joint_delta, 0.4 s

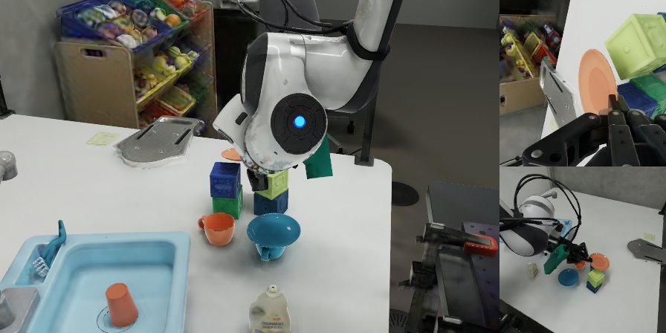R joints 23 43 -37 -125 -112 155 83, 532 -246 144, 36 -73 -58, -26 52 -81, 3. Camera 340 492 569, 22 -84 -50, -97 -25 0

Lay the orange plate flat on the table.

R536447525459891424308497
